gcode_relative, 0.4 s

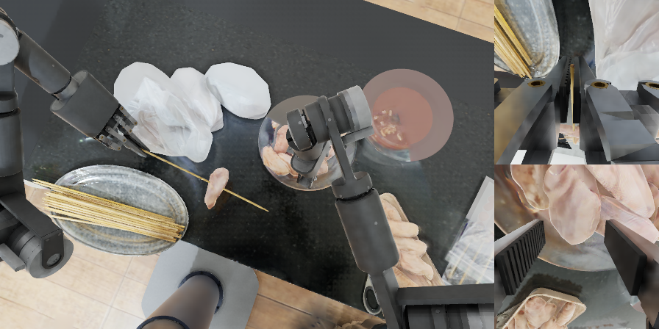R 555 -194 51, 11 -25 -96, 98 -12 15, 51. L 441 180 110, -19 -50 -84, 98 -9 -16, 3. Camera 371 -88 832, 16 6 -99, 35 -94 0

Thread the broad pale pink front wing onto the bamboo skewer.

T1 G91 G1 X0.6 Y-1.0 Z-5.0 A0.0 B0.0 C0.0 S49.6
T2 G91 G1 X0.0 Y0.0 Z0.0 A0.0 B0.0 C0.0 S0.0
